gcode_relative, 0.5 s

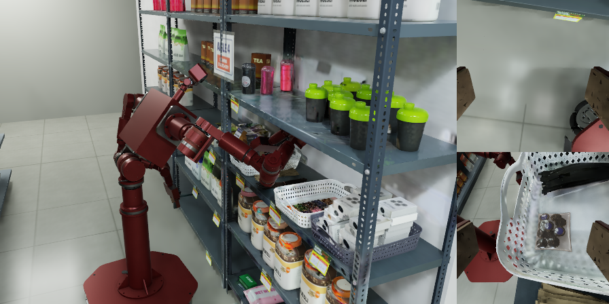R 551 -274 125, -14 77 -62, 97 -1 -24, 74. L 383 405 -417, 23 0 -97, 1 -100 0, 74. Base. Head -30 56. Camera -478 -1850 814, 46 82 -34, 87 -49 0

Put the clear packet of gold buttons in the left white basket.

T1 G91 G1 X114.2 Y-78.8 Z-16.7 A-5.6 B-8.1 C-14.6 S73.9
